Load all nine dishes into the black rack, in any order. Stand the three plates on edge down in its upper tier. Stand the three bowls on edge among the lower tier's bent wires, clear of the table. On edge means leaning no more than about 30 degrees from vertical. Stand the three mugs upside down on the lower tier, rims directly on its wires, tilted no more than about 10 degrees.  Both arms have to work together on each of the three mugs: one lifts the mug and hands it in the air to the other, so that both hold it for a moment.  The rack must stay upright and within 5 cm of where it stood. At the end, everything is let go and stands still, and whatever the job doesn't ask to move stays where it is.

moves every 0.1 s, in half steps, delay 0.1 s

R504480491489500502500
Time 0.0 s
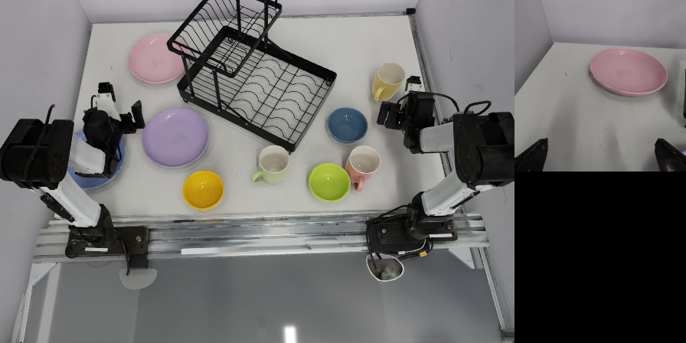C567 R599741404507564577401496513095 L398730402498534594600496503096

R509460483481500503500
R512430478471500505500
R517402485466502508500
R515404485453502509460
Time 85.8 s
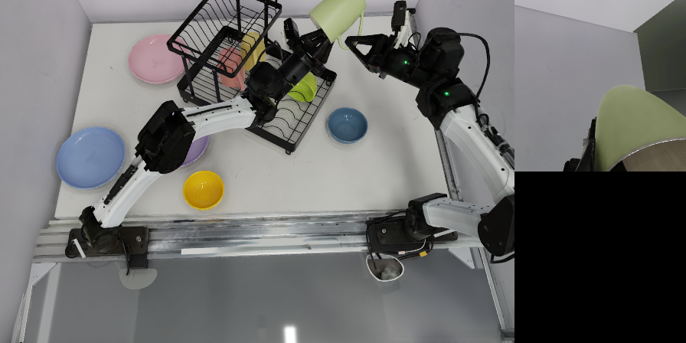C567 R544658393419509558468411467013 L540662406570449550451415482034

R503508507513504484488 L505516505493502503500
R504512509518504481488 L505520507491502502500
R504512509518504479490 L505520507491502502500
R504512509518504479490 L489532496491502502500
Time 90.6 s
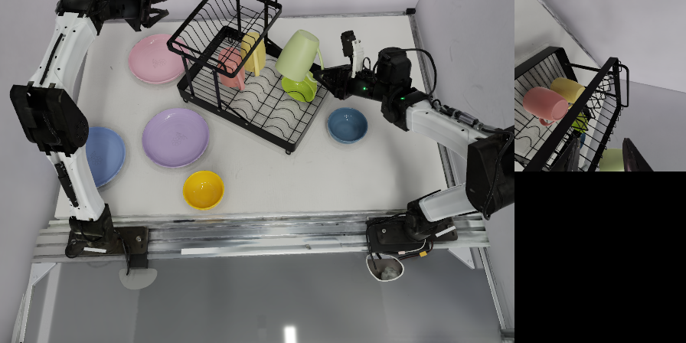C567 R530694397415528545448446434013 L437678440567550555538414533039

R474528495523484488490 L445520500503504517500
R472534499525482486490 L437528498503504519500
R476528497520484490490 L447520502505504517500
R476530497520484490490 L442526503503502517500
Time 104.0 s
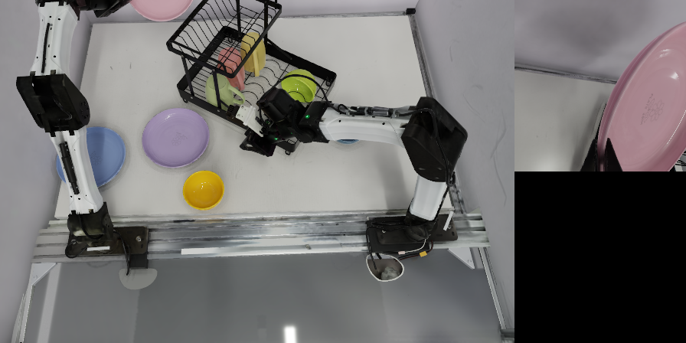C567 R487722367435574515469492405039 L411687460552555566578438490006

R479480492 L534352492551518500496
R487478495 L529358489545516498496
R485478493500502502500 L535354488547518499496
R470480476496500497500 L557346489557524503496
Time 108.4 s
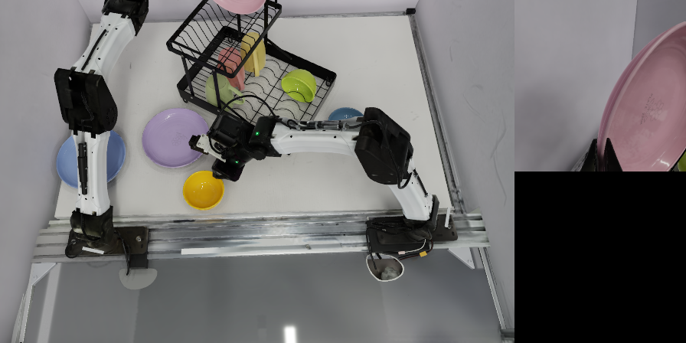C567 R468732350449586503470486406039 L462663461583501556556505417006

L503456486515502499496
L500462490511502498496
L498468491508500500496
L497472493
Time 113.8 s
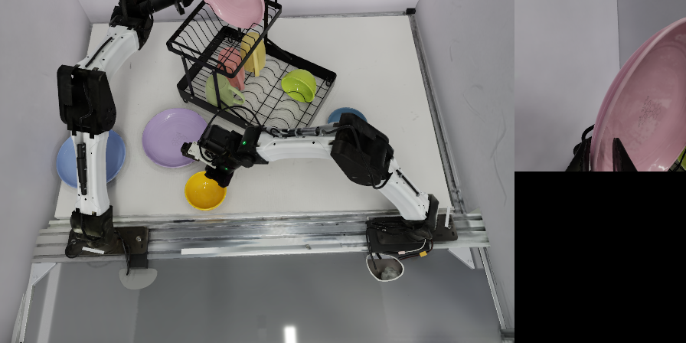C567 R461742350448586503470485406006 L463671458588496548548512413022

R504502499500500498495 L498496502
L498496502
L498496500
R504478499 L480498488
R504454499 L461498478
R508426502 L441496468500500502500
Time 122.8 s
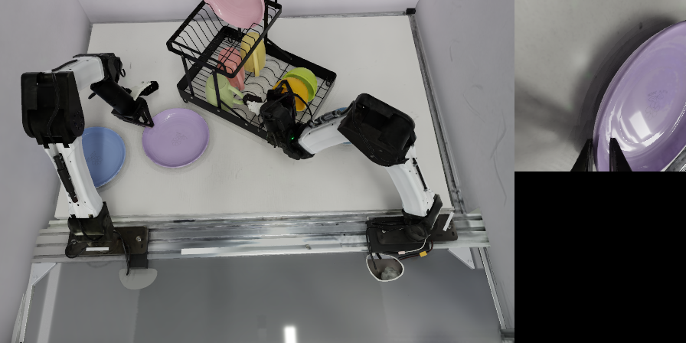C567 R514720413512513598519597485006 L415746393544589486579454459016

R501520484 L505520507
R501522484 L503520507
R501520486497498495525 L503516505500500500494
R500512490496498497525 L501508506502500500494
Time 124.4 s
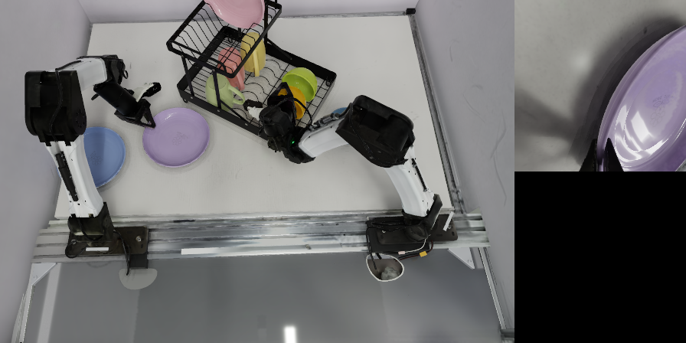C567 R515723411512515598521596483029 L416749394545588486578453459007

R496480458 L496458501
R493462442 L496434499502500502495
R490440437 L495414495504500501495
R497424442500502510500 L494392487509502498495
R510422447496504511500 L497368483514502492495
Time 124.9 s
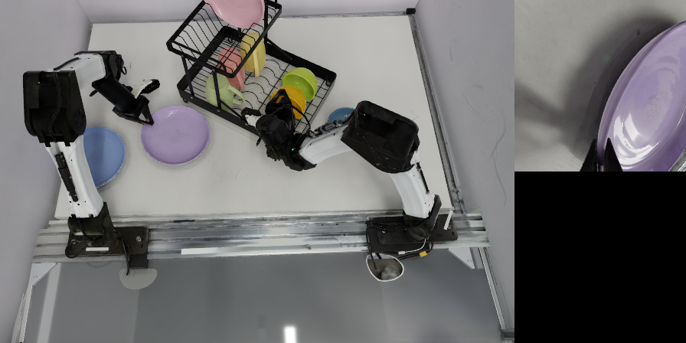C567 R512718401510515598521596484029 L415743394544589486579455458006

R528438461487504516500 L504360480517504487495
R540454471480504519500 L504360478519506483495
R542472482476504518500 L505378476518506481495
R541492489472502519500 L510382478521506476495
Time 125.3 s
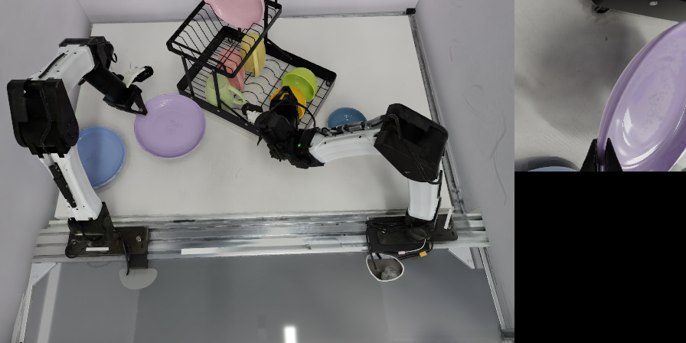C567 R516707396510520597511597479029 L415727393544590494578458453006

R539506499470500521500 L516380481523506474495
R539506509469502523500 L521376486526506470495
R542504514468502527500 L526368493530506469495
R540502512468502530500 L527366497533506468495
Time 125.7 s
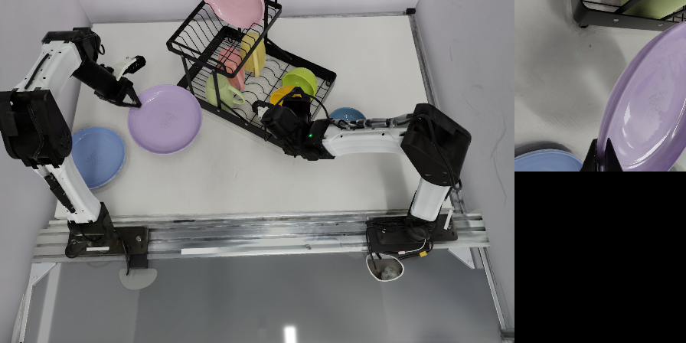C567 R524708396510534594503594466029 L415714392549587501574459447006

R537500511470500531500 L529372497533506468495
R537504509469500533500 L532372502533506468495
R539510508468500530500 L535372507535506468495
R538516505468500528500 L535376511535506468495
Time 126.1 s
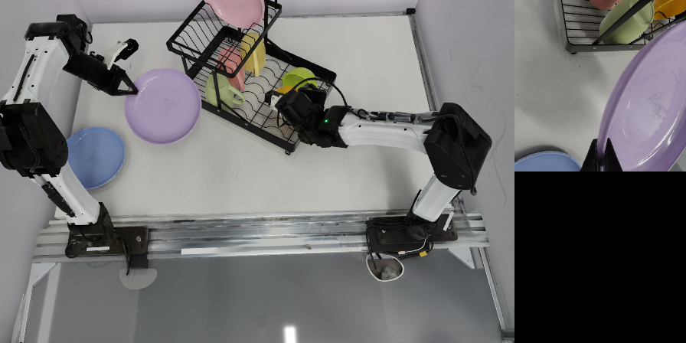C567 R531707398506547588488588454029 L418701394556582512570460441006

R542522502466500526511 L538376515535506468495
R543528498465500526511 L543376520537506466495
R541528498465500526507 L544378525537506466495
R542526496465500526500 L549378532537506466495
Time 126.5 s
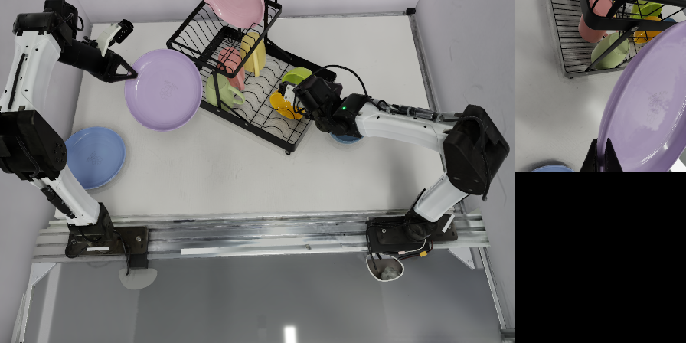C567 R539709399503559581476579443040 L421689398563575521566463435006

R540526495466500528500 L552374538539504467495
R538526493466498526500 L555374543541504467495
R538526491466498528500 L558378548541506467495
R536524491466498528500 L558380550541508469495
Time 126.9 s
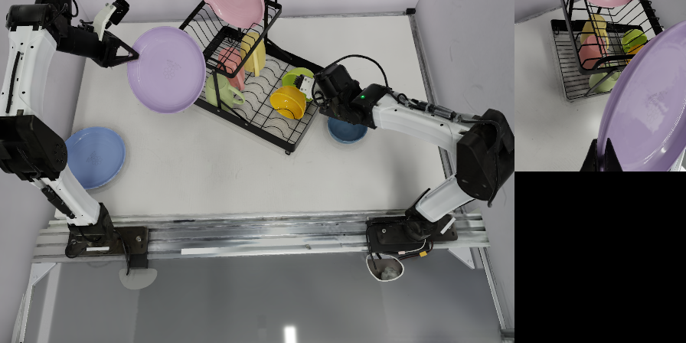C567 R547711400498570572465567434040 L426678404568566531564467431006

R532522490466498528500 L555380553541508469495
R533522488466498528500 L556386560539508469495
R533522488466498530500 L555398562536508470495
R531520488468498530500 L553404563536508470495
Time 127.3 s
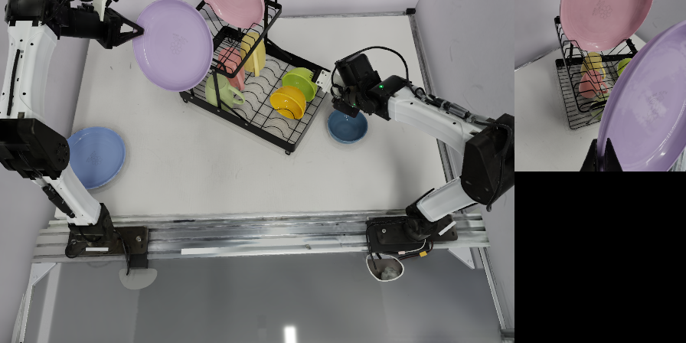C567 R555714400492579561456552427040 L431665412573555541561473426006

R533518486467498532500 L555402563540510471495
R532518484467498534500 L555398565544510472495
R526518483470496531500 L551400561544512474495
R530518483469496535500 L555406565550512475495
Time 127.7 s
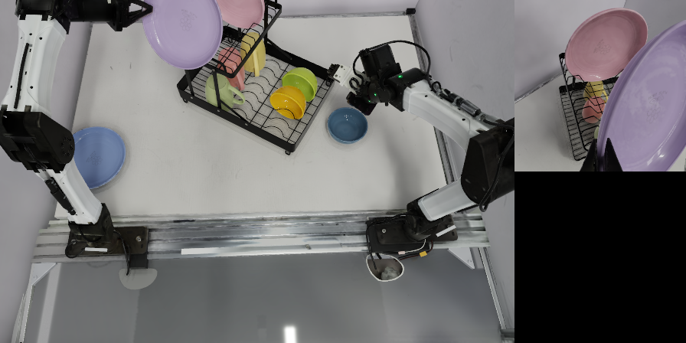C567 R564717400485585551445535424040 L438658422577543547559478423006

R532520482467496536500 L556412570554512476495
R521516484472494531500 L547424552547510480495
R523522484469492535500 L549440554552510482495
R519528485466490538500 L548454556556510482495
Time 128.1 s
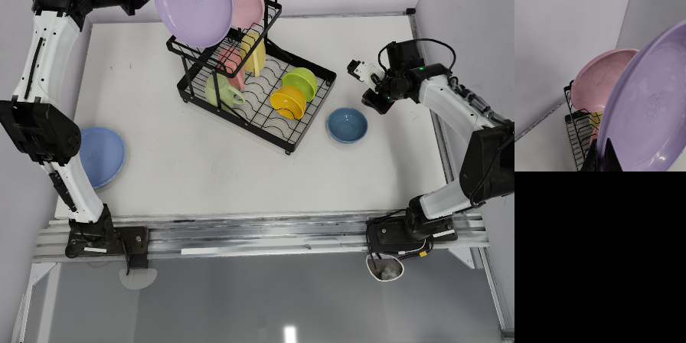C567 R571719398476588540438518424040 L444653432580530551557487419006

R524540490463492542500 L550472558560510483495
R521538498468494541500 L546488556556508484495
R502528500476492538500 L538488546551506487495
R483518505488488530500 L527476532545504488495
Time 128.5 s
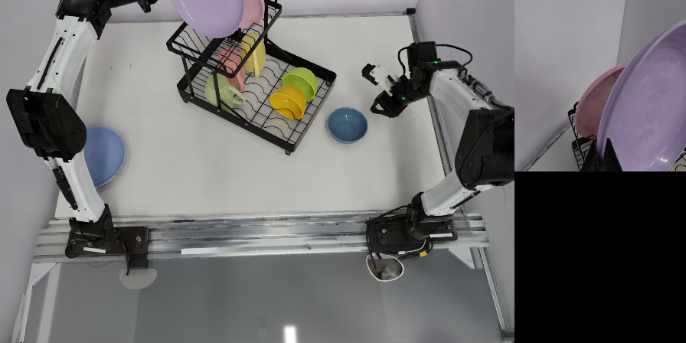C567 R579728396464590525433494426040 L451658440583517553554499416006

R473512511495488524500 L518462522543502490495
R471508515501490518500 L512460512536500493495
R472508517501490516500 L508466510530500493495
R474510517503492515500 L508476510525500495495
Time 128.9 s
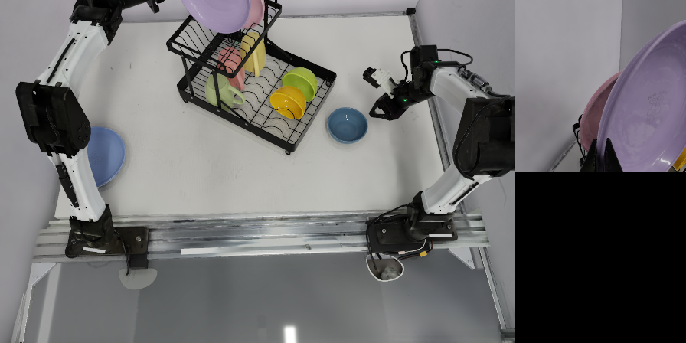C567 R578731396459589521434487426040 L453657443584509553553508415006

R475512516501492515500 L508484510522500494495
R475512516501492515500 L508488510519500496495
R475516512499494514500 L509488508519500496495
R476512510500494512500 L507484505517500495495
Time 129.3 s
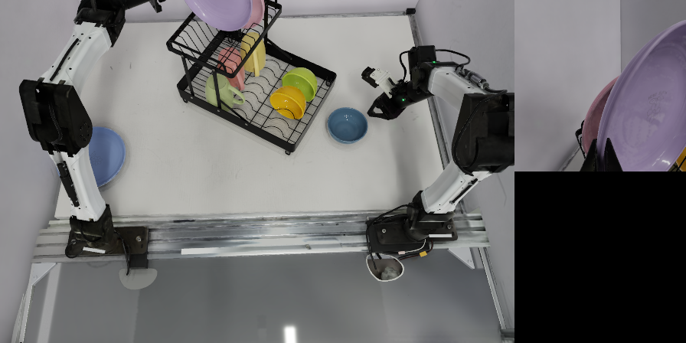C567 R577733397458588521435486425040 L454658445585506553552511416006

R478506506500494512500 L504480503515500495495
R479504504500494512500 L504478501515498497495
R480504500500494512500 L502478498513498496495
R480504500500494512500 L502480498511498496495
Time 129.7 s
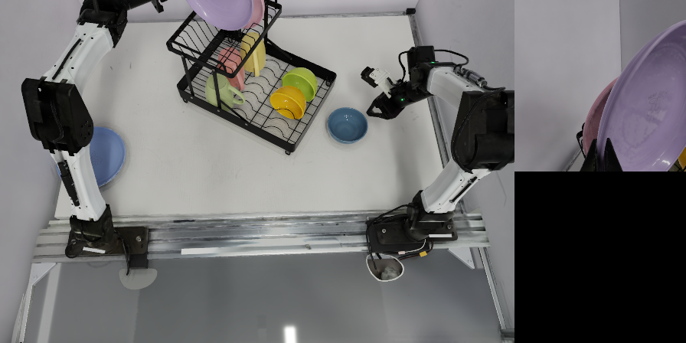C567 R577734398458588522435487425040 L454658445585504553552513416006

R480504498498494512500 L502480498511500496495
R482504497498494510500 L500480498511500496495
R486504497498496508500 L500478498509500496495
R492500498 L500484498507500497495
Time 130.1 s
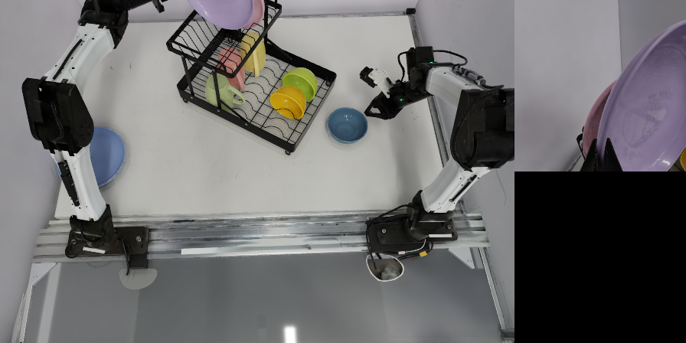C567 R575734398454586520436483425040 L455657445585501553552515416006

L498490500
L498496500
L498498500
hold
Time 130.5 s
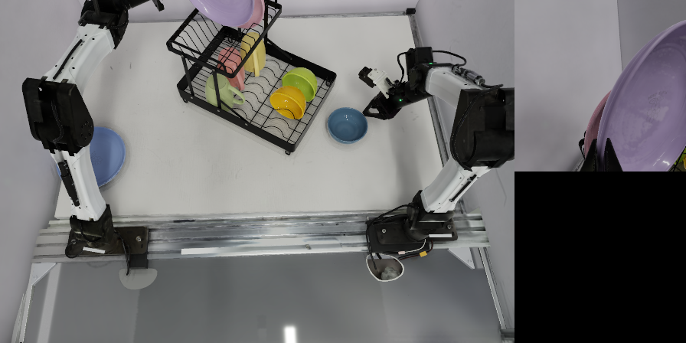C567 R574734398452585520437483424040 L455655445585500553552516416006

hold
R493512503 L502502500502506500495
R483526505500498502500 L504504501504512501495
R476538508 L504518501504512501495
R473544511 L504532503504512501495
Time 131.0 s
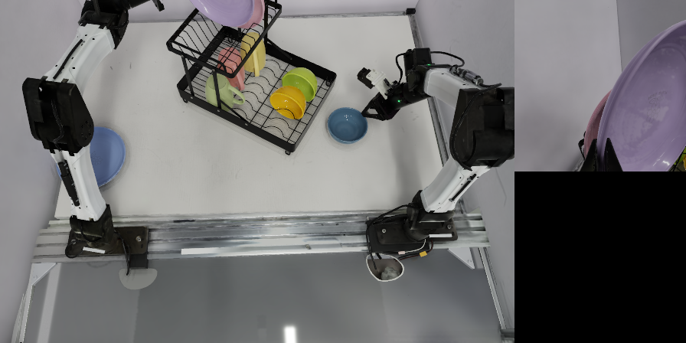C567 R572737398452585519439483423040 L455656445586500551551516415006

R477538514 L502544498504510501495
R481530517 L497556493504508501495
R484524517504506501500 L495562493502506500495
R487522516502506500500 L493552493
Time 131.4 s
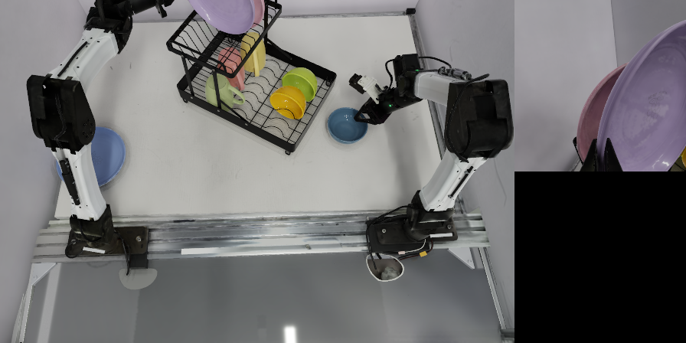C567 R569743399451585518440482422040 L456664444587500549548516414006

R490518512 L493534495504504499495
R493514513 L494530497
R498510510500506500484 L496530497
R500506508500504498484 L498528500
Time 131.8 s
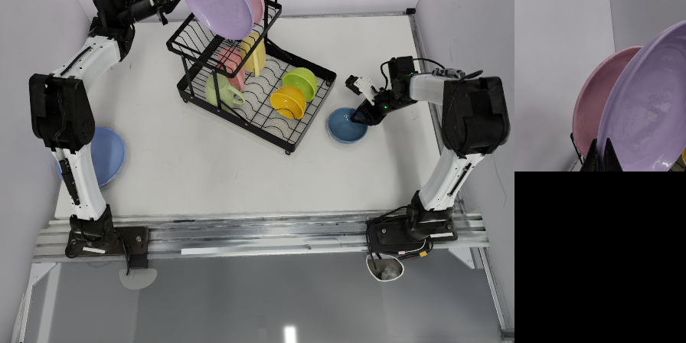C567 R567745400450585519440482422035 L455665444587496549549518414006

R501504504500504498489 L498528500497504506495
R502504502 L500530500497502506495
R502504502 L500530500497502506495
R504502503 L498530502497502506495
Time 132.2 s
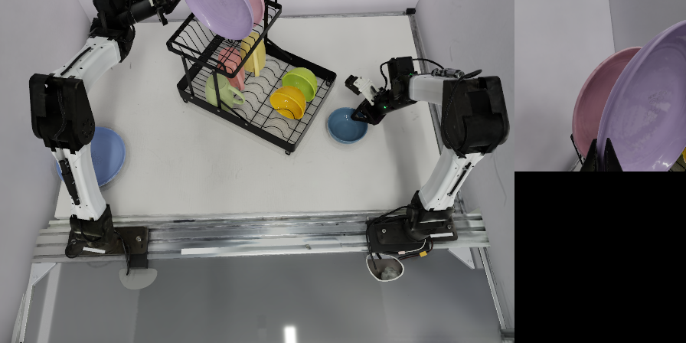C567 R567745400450584520439482422024 L455665443587496549549518414006

R504502503498504498490 L500528502495502505517
R504502503498504498490 L500526500495504505517
R504502503498502498493 L502524500495504503516
R504502503 L502518502
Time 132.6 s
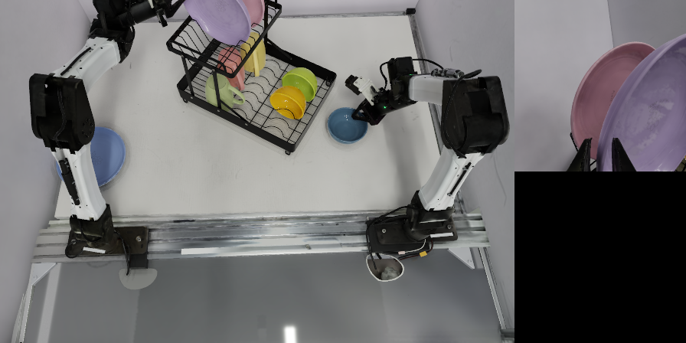C567 R567745400450585520438482423014 L455667443588497547547519414021

L499512504
L497504504
R501496504 L498496502
R502496502500500500486 L498494502
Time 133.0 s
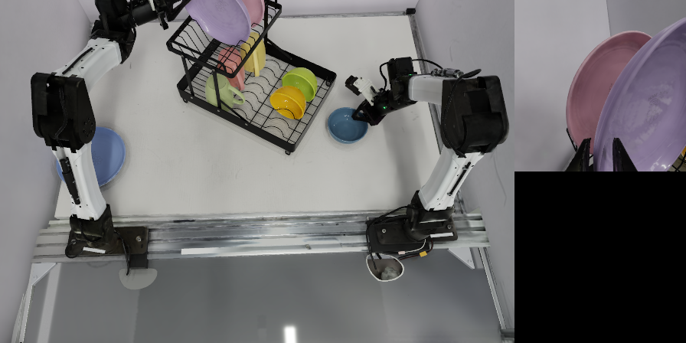C567 R567746400451585519438482424014 L455670443588499547546518413022

R499496504502500500486 L498494502
R499496504502500500493 L498494502
R500496502502500500493 L498494502
R500496502502500500493 L498494502
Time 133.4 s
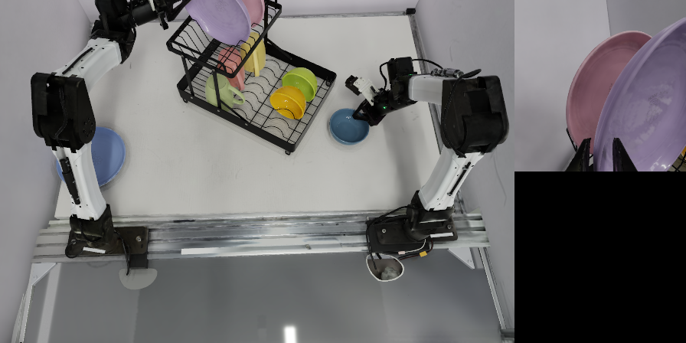C567 R568746400451585519438482424007 L455670443588499547546518413022

L498494502
L498494502
R500474502 L478494490
R500452502 L455496477
R500422500502500498493 L437498466500498502500
R498394500507498497493 L428482452502496502500
R498406500508498500493 L450452452510498502500
R488408490511496494493 L452444440509496508500
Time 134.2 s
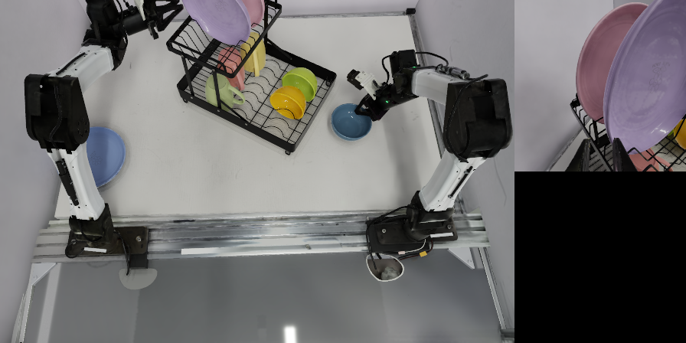C567 R568735402452585522438485423007 L445676441587503550549512414022

R479418480510494488493 L454456434506494513500
R476420475511494484493 L448478429499492516500
R467408483520494481493 L443492424494486523500
R465408489525496478494 L446506420489482526500
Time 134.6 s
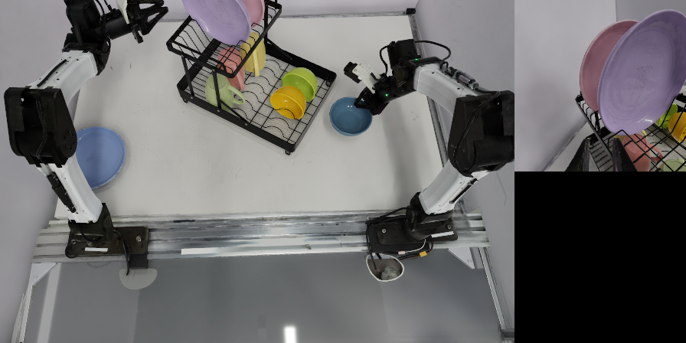C567 R564725399457587524441493420007 L437671433584507554552515416022

R469424490525498478494 L455516424486482528500
R463430493527498477494 L460528423484478532500
R462436495529500475494 L460542423481476533500
R469442500527502479494 L464548434482478531500
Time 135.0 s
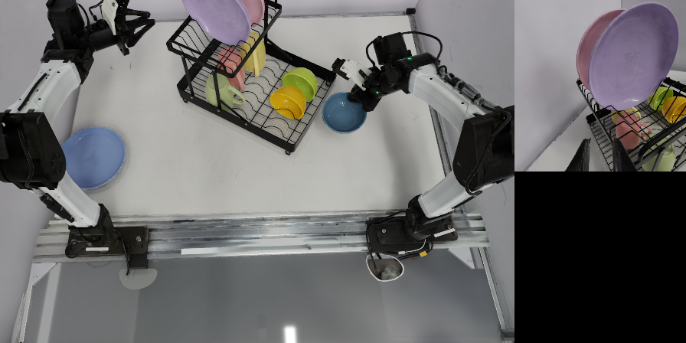C567 R556716397466588532446509417007 L432673421578521559557516420022

R461438503531500477494 L464552432479476533500
R462436505533502476494 L465554430479474535500
R468442506532504480494 L469554437482478531500
R463440503534502480494 L473554430481478533518
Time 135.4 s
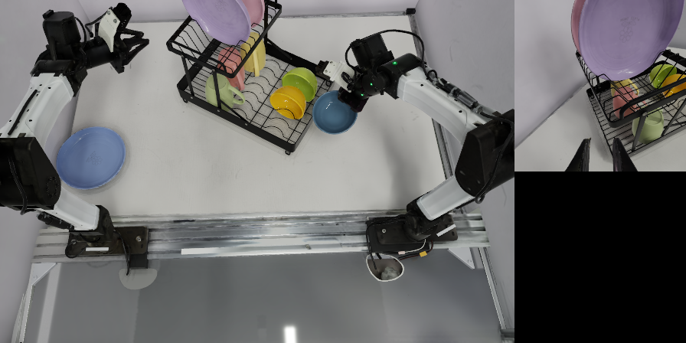C567 R548711395475588541453526416007 L427680412567537565564516425022

R464438505537504479494 L475554428481480535518
R469440510536504480494 L480554433481482533512
R461438511538502481494 L481554427481482535500
R462446509539504479494 L478558424479482535500
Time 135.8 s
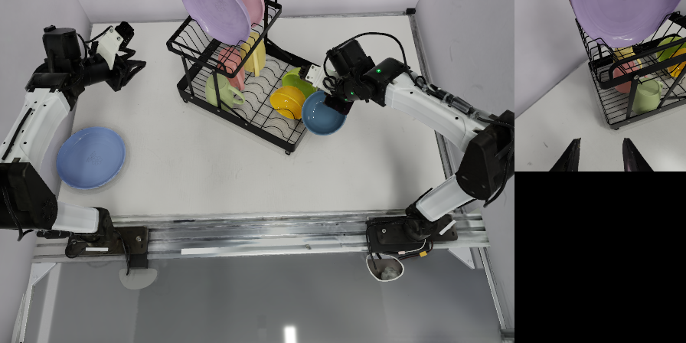C567 R540705393481584551460541418007 L423686403554551567569519430039

R467452512534504480494 L479556429479484533500
R461456511536504480494 L474558426479482535500
R463460513537504479494 L472558423479482537500
R467464514534506480494 L473556428479484533500
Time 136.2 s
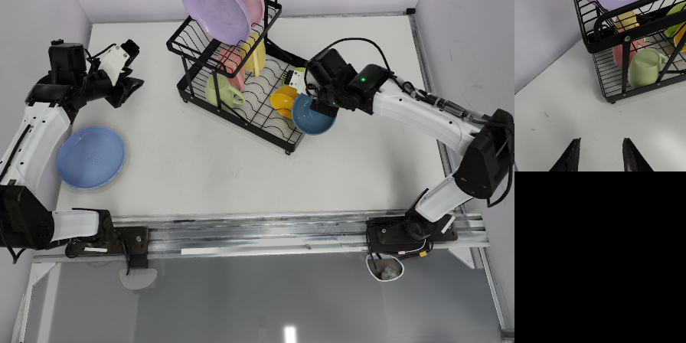C567 R533701391488578562468556423007 L421693393540564565571522434039

R461460515538504481494 L470556423479484535500
R461458515540504481494 L466558422479482535500
R464458516540504483494 L467558427479482533500
R461458515542502482494 L464558422479482535500
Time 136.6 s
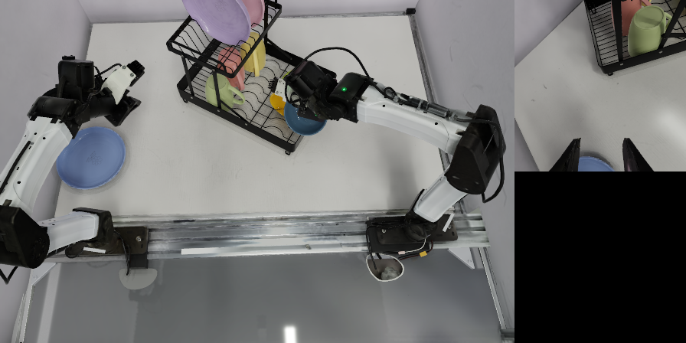C567 R526700390494570571477568430007 L417701383526575560572527436039

R460456517544502482494 L460556423477478534500
R462456515542502482494 L461554425478480532500
R461458515542502482494 L460556423478478532500
R461458513544502482494 L454558420477478534500
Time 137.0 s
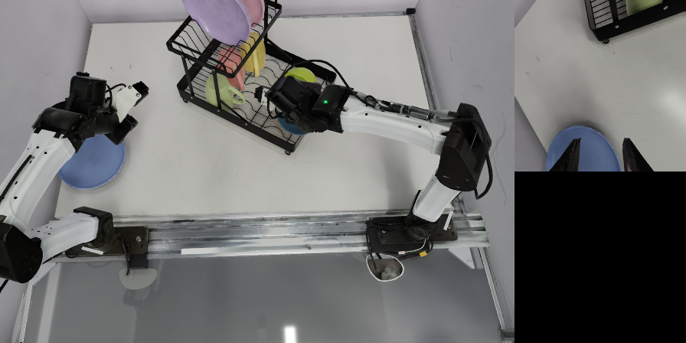C567 R520698389498560580487579440007 L414708373511583554572531438039

R463460511542502484494 L456558422479478533500
R464464509542504482494 L452558422479478535500
R466470510542504482494 L450558421481476535500
R465472512542506482494 L450558423481478535500
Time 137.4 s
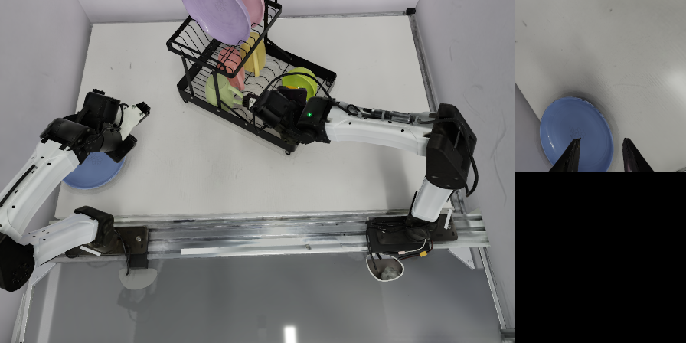C567 R513698388501549587498587451007 L410716362495589545571535439039

R467482512542506482494 L447562427483478535500
R473492511540508483494 L445562435486478532500
R480498510536508484494 L448558443488480530500
R490502508532510484494 L454548453491484527500
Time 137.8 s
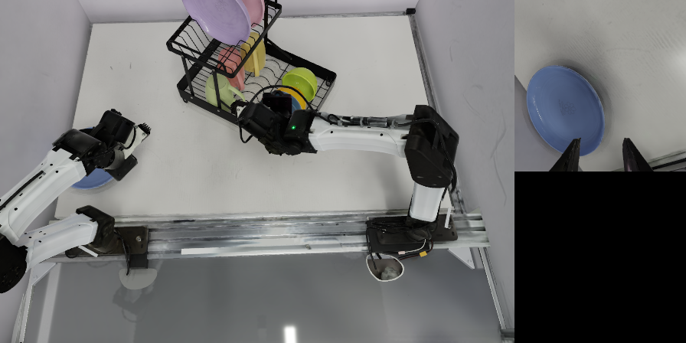C567 R507699389503535594507593465007 L405726353480591536571539441039

R501500506525510488494 L465526469496488520500
R503504507522510490494 L471524482497492516500
R505508505520510492494 L473524491500494512500
R505512505518508491494 L473528493500496512500
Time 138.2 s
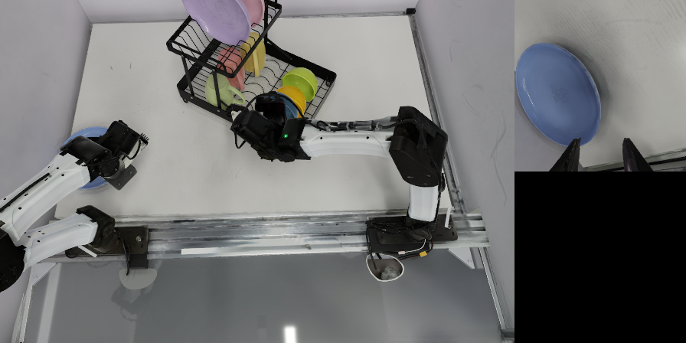C567 R505700390505528596511595472007 L402730349474591532571541443040

R506516503516508491494 L476526497500496510500
R506514503514508490494 L479520504502498509500
R506508503514508492494 L481518504502498509500
R506510501514508492494 L481518504502500511500
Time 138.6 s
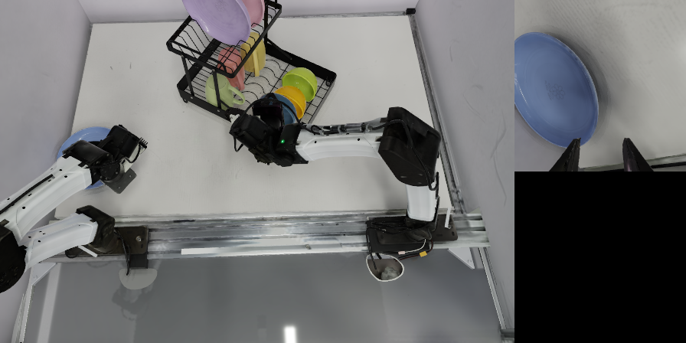C567 R504704390506524597514596475007 L400734349473591532572541444040

R508510500514508492494 L481518503500500510500
R510510500511508494494 L481514503500502510500
R511506498511508496494 L483508503502502509500
R513500498509508498494 L485504501502502509500
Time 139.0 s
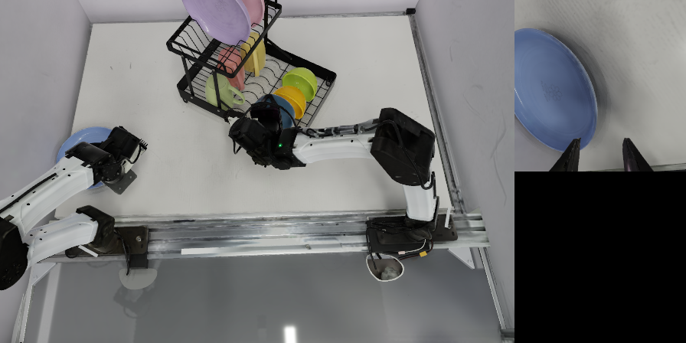C567 R503705391507522597516596477007 L399737349472591531572541444040

R515498499509508498494 L488500500502502509500
R515500499507508497494 L486500499500502508500
R515500499507508497494 L486500497500502508500
R515502499505506497494 L488500498500502508500
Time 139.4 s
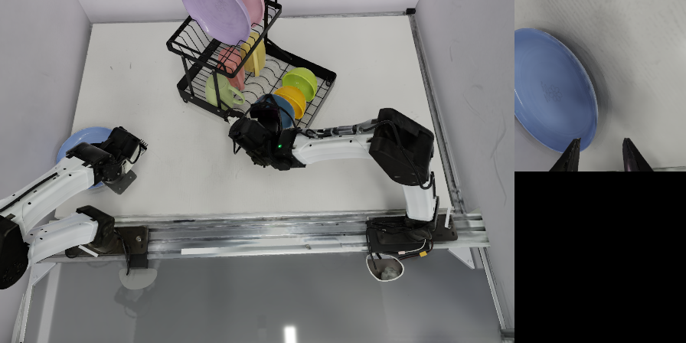C567 R503705391508520598516596479007 L399737349471590531571542444040

R511502498505504497494 L492500498
R506500499 L496498501
hold
R498496500
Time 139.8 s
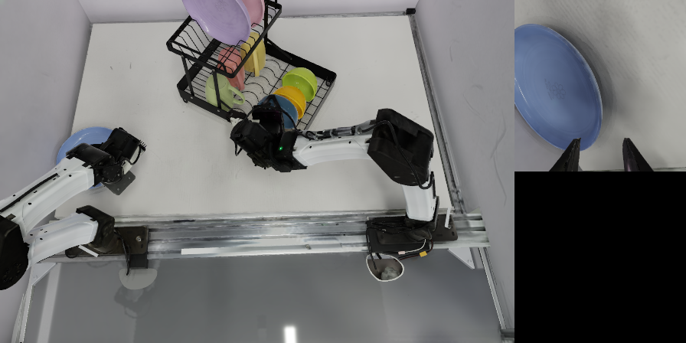C567 R505705390511517598517597481007 L397737349468589532570545444040

hold
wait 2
R495500503502502498494 L498510502
R493500505506504499494 L495518505
R492504509509506498494 L492526509
